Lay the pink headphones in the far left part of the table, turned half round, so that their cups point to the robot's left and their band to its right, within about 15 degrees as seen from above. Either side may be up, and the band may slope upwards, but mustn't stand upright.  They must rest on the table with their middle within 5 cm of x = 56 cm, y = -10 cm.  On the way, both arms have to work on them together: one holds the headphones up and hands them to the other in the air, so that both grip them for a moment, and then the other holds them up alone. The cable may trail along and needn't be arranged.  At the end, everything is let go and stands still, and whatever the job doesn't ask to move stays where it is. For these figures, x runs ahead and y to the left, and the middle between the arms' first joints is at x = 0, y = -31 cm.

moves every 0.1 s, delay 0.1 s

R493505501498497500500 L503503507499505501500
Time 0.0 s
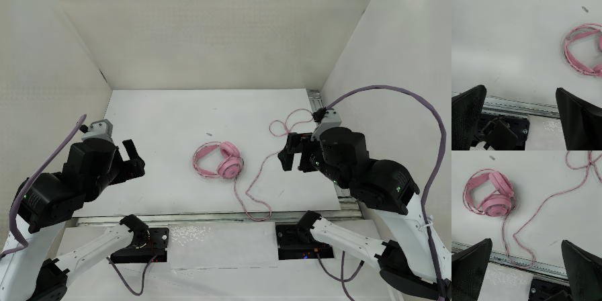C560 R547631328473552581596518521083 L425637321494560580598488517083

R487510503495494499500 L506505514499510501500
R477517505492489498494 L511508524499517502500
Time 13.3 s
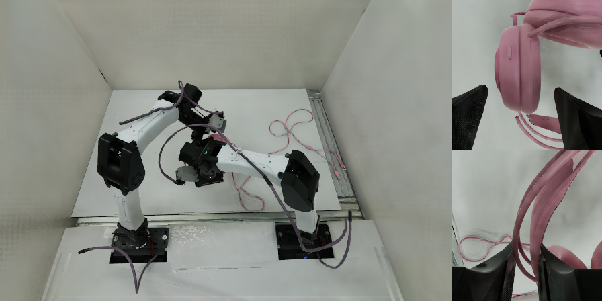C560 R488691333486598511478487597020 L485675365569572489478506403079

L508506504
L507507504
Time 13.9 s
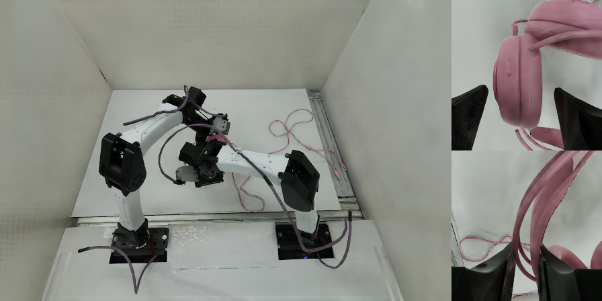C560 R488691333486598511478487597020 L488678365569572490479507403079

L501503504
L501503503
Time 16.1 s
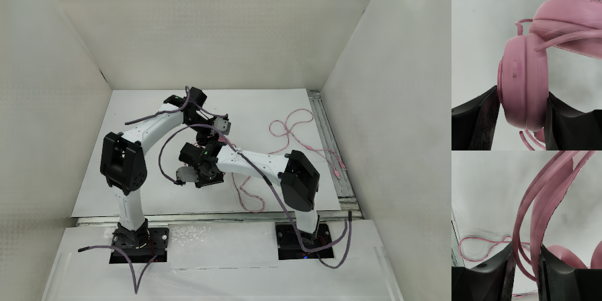C560 R488691333486599510478487597020 L489679367569572491479508403045

hold
hold
L500498499
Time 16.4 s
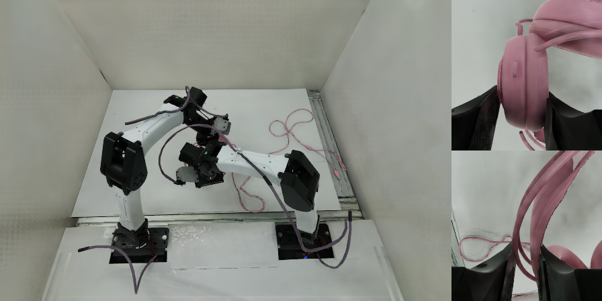C560 R488691333486599510478487597020 L489679367569572491479508403045

L500498499
L500498499
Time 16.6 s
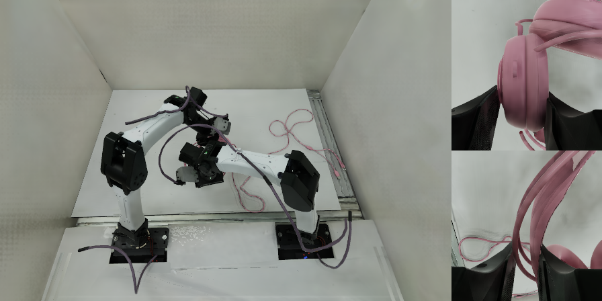C560 R488691333486598510478487597020 L489679367569572491479507403045

L500498499
L501498500
L501498500
L501498500
L501498500
L501498500
L500498500
L500498500
hold
R500500501500500500526
R500499501500500500526
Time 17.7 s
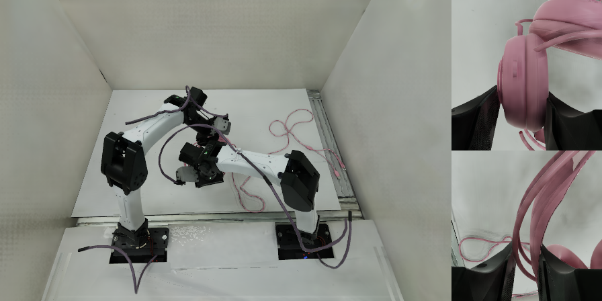C560 R488691333486598510478487597020 L489679367569572491479507402045

R500500501500500500525
L501498501
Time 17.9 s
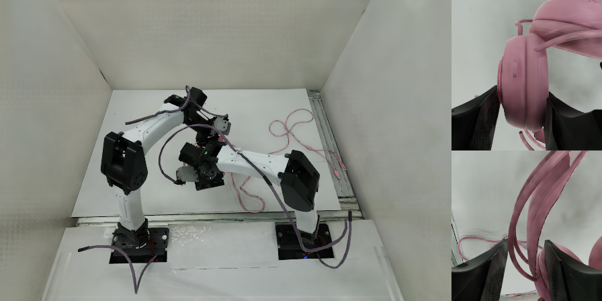C560 R488691333486598511479486597043 L488679366568573490479506402045

L502498502
L502498502
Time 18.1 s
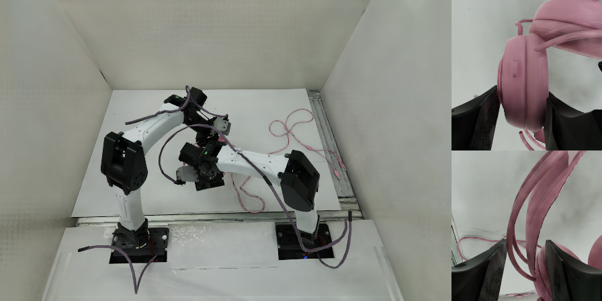C560 R488691333486598511479486597045 L488679366568573490479506402045

L502498502
R499485499 L502498502
R499470499 L501498502
R499463499 L501498502
R506457496499502501500 L498498504501495498490
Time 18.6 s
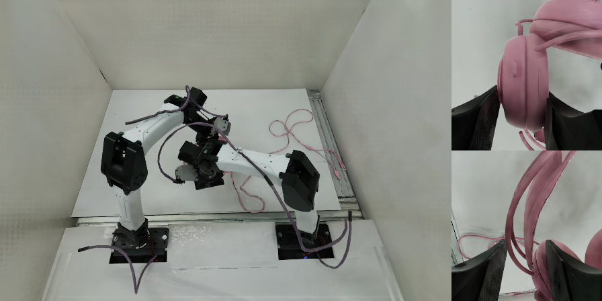C560 R487687334485598512479485597045 L488679366568573490479506402045

R518458493498505500500 L495499506500491497490
R521463492498506499500 L493500506499490497490
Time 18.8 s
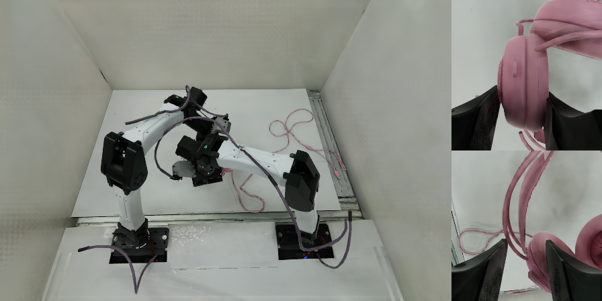C560 R487682334483598512479484597045 L489679367569572491480507402045

R523467492498508501500 L487501506498484497490
R524474493499511502500 L481499509497479496490
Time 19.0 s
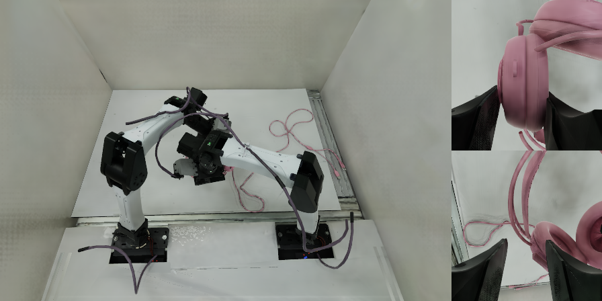C560 R489675333482598513481484597045 L489680367570571493486505401045

R528482493498512501500 L477497513498474495490
R529488493498514501500 L476495517498471495490
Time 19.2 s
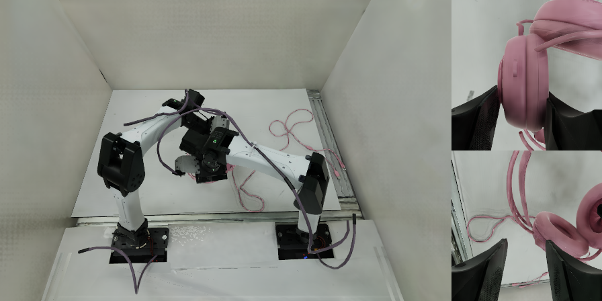C560 R492670332479597514486482597045 L486681368571570499496502400045

R532495492498514500500 L476496519499470495490
R532499492498514500500 L477497520499469495490
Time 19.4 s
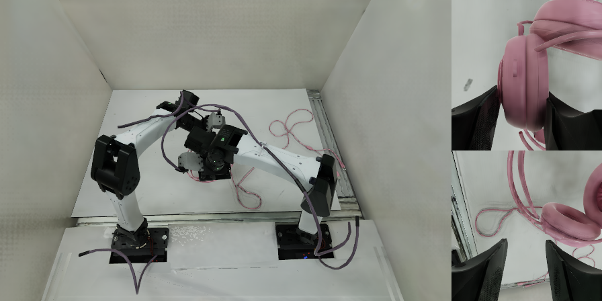C560 R495668331478596515491482598045 L483681370572569507510500400045

R530499493499515500500 L477498520499469495490
R528497495500515501500 L476497522499468495490
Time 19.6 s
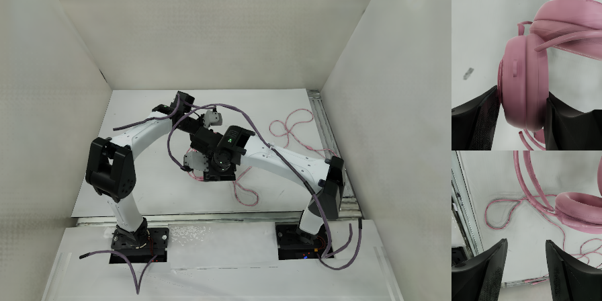C560 R499667330478596516495483598045 L481681371572568513520498402045

R526497496501515502500 L476496523500468495490
R527499497501515502500 L476496524501468495490
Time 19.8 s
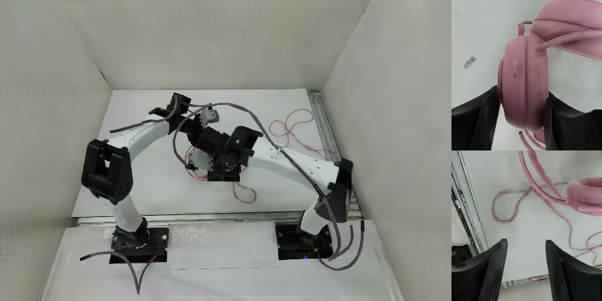C560 R503666328478596518502482598045 L477682373570568523536494407045

R526499497501515502506 L475496524501468495490
R524499498501516503506 L475496524501468495490
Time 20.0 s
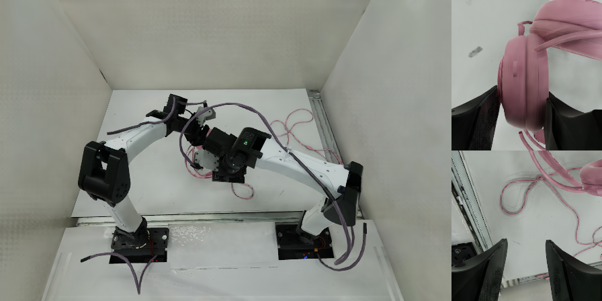C560 R508665327477595520508482598046 L475683375567567530548491413045

R523499499502516503508 L474495525502467495490
R523499499502516503500 L473495525502467495490
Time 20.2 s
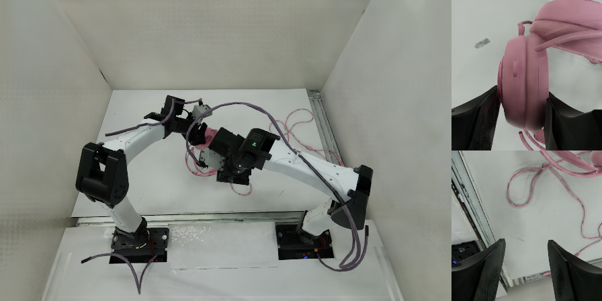C560 R510664327477595521513481597051 L472683376565567536557489418045

R521499499502515502505 L472494525502467496490
R519499500502514502500 L472493526503467496490
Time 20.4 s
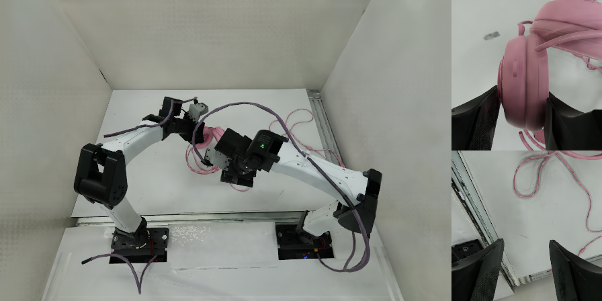C560 R515663326476594524520480596054 L469684378559568544570485430045

R515502501501512501505 L471493526503466496490
R514504501501510500500 L471493525503466496490
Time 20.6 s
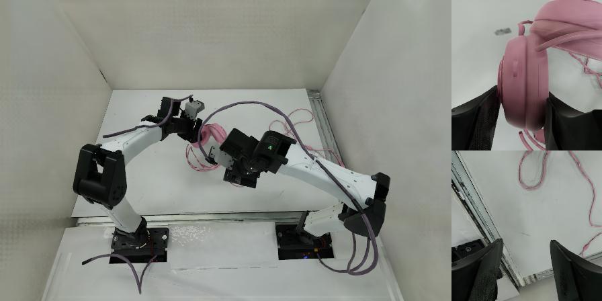C560 R516662325475593526524480595056 L467685380555568549576483437045

R509505502500508499500 L470493525504466496490
R506506502500506498500 L469492526504465496490
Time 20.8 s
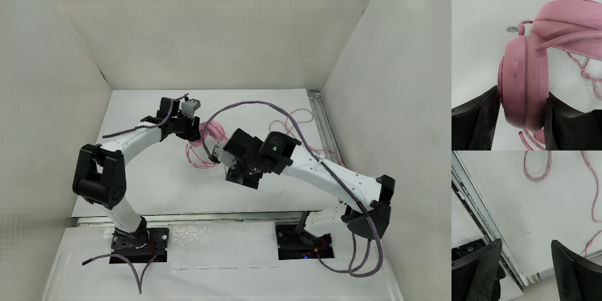C560 R518661325475593528528479594059 L464686382547569555585481452045

R503506503500505498500 L468493526504465496490
R503507503499504498500 L468493526504465496490
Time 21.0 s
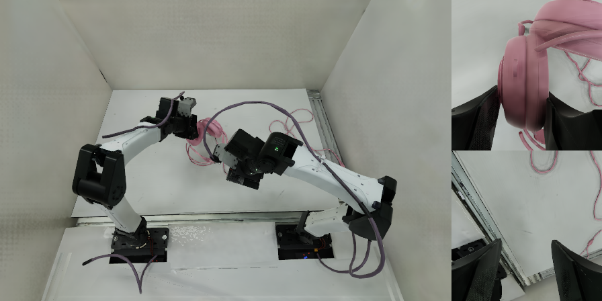C560 R518661325475593528529479593059 L461686384540570560591479465045

R503507502499504498500 L468494526504465496490
R503507502499503498500 L467494527504465497490
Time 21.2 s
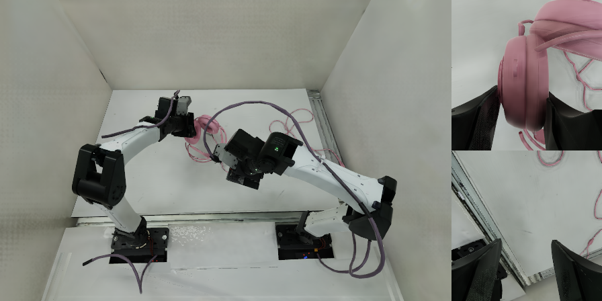C560 R519661325475593529529479593059 L458686386532571563595477478045

R502506502499503498500 L467495528504465497490
R501504502 L467496529504464497490
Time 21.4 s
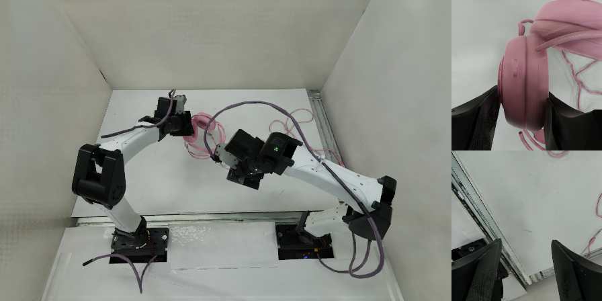C560 R519662325477593528531479593059 L455686387524571566596475491045

R500503502 L466497530503464497490
R499503501 L466497530503464498490
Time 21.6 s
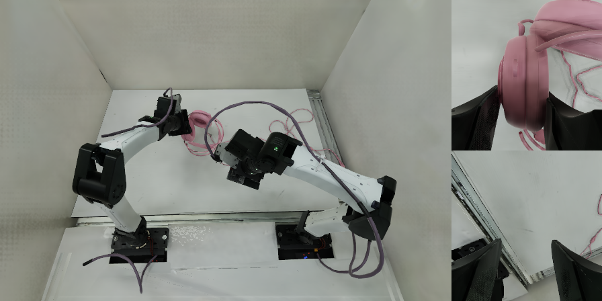C560 R520662325477593529532479593059 L452687389517572568596473505045

R499503501 L465497529502464498490
R499502500 L464498527502464499490
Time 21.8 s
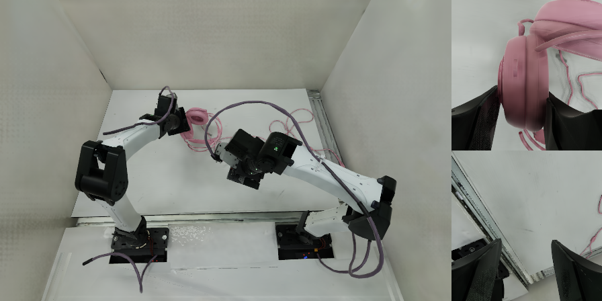C560 R520662325477593529532479592059 L450688392509573568594471518045

L464499526501464499490
L463501524501464500490
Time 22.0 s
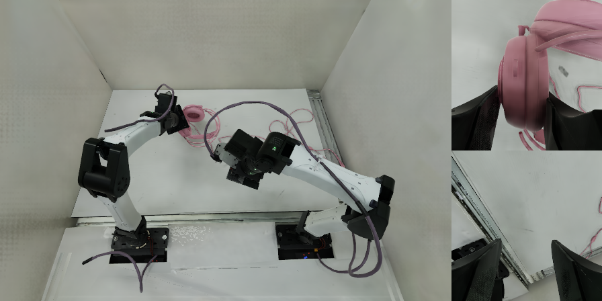C560 R519663325478593529532479592059 L448688394503574568591470528045

L462502522500464500490
L461503521500464500490
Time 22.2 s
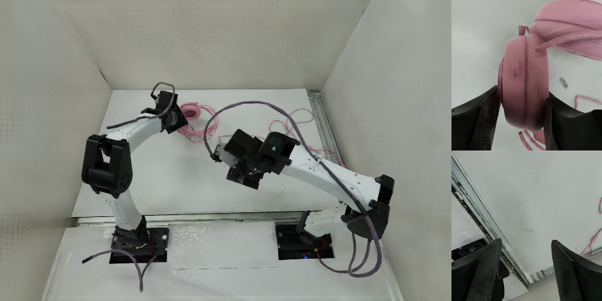C560 R519663325478593528532479593059 L445689397493576565584469544045

L459504520500463501490
L459505519500463501490
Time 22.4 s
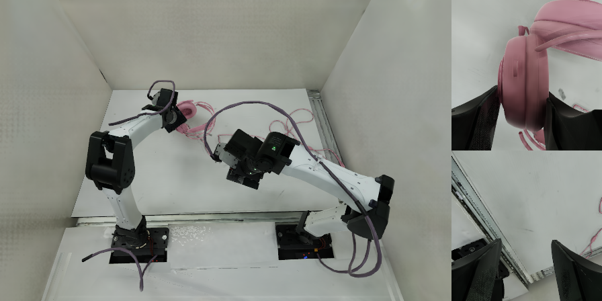C560 R519663325478593528532479593059 L442690400487577562576468556045

L460507517500465502490
L462509514500468503490
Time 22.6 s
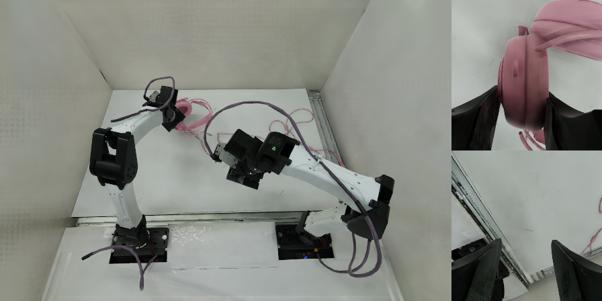C560 R519663325478593528532479593059 L440691401481579559569468565045

L464509511500472504490
L468509508500478506490
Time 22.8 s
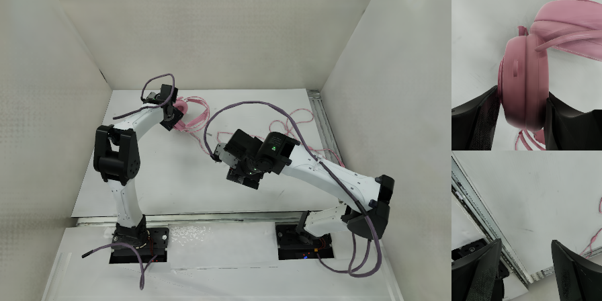C560 R519663325478593528532479593059 L437693403476580555560468573045

L472508507501483507490
L474507506502487507490
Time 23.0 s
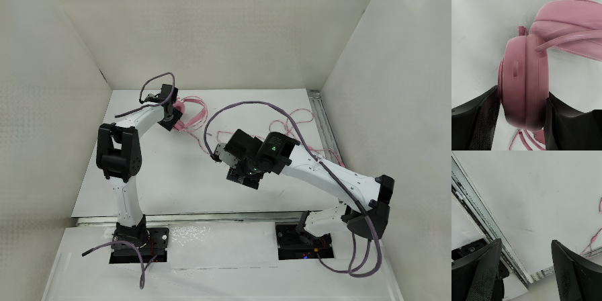C560 R519663325478593528532479593059 L436695404472582550553469579045

L475506506503489508490
L475506507503489508490
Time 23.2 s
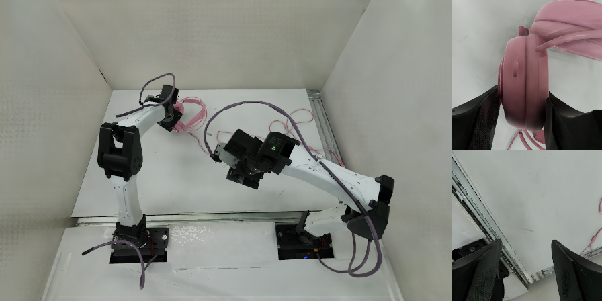C560 R519663325478593528532479593059 L435696404472582549551469580045

L475507507503490508490
L475507507503491508490
